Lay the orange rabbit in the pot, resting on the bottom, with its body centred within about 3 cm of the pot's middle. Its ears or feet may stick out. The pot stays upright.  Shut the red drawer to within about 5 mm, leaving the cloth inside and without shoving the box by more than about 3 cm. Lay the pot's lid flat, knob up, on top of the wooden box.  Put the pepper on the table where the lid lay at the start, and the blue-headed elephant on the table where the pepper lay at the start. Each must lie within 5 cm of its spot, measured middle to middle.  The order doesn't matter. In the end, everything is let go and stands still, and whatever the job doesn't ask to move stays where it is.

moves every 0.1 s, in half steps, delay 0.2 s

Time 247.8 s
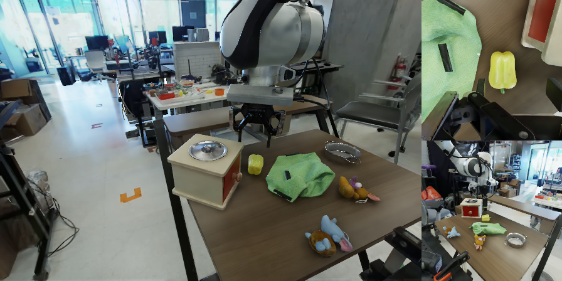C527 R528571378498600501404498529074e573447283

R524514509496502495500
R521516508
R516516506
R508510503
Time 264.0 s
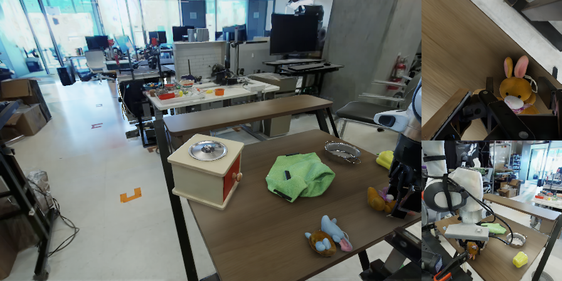C527 R601590337500600500454500411051e610424293

R501496497500500500464
R501498497500500500474
R499498498500500500474
R500480511500500500474
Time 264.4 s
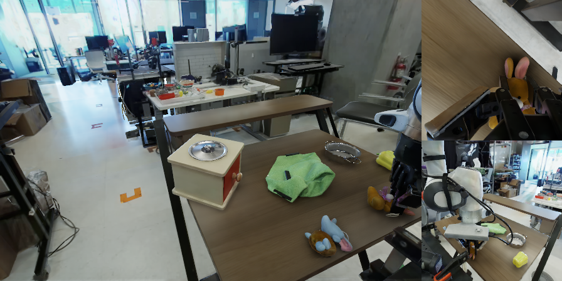C527 R601590337500600500454500411026e610424293

R500460524
R503444562
R508434593
R513438628
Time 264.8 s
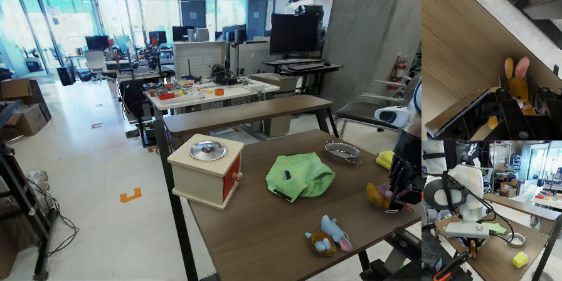C527 R601588338500600501454500411026e610423293

R513446649
R512460661496496495490
R514474665496496495490
R514490665496496495490
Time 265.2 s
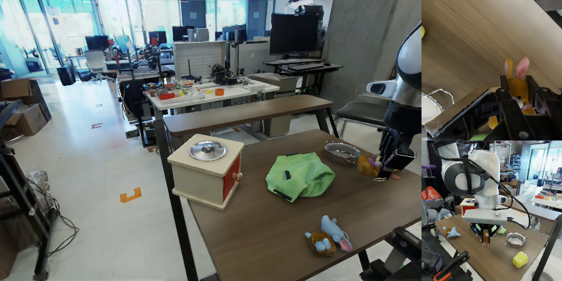C527 R602577355498600502453500412026e613419290

R514506666496496495490
R516528650495496493490
R515544638495496493490
R510562603497496493490
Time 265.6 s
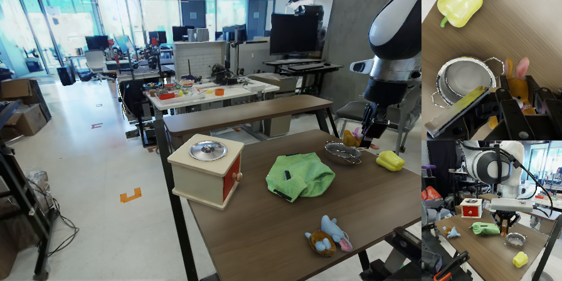C527 R603570377497600502453500412026e614423293

R506572574497496493490
R504562544497496493490
R503546527495496493490
R503528521495496493490
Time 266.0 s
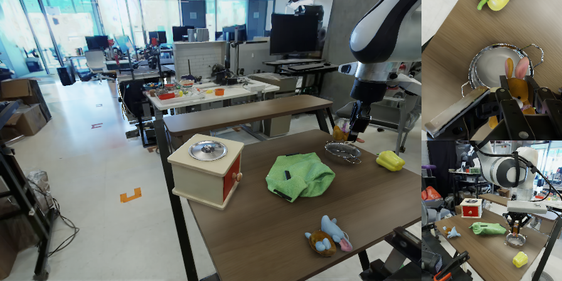C527 R604574390497600502453500412026e614432300

R503518516495496493490
R504514514498496495490
R505514511498496495490
R506514508498498495490
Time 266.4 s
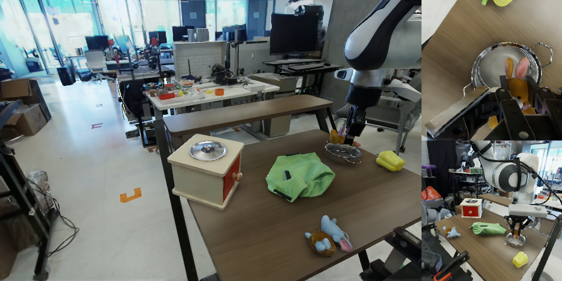C527 R604577392498600501453500412026e614436302

R505512507
R502508505
R499502503
hold
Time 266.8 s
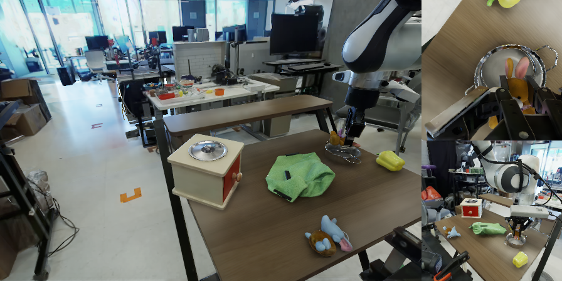C527 R605579393499600500455500411026e614438303

R497496499
R497496497
R498496496
R500496496
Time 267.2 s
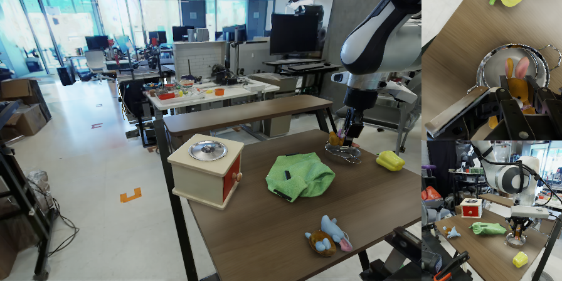C527 R605579393500600500454500411026e613439303

R503496497
R503498497
R501498497
R500498496
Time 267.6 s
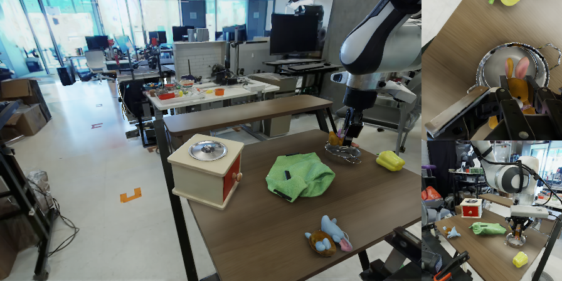C527 R605579394500600500454500411026e613439303

R500498496
R501512497
R503526501
R504544500
R504558500
R502558505
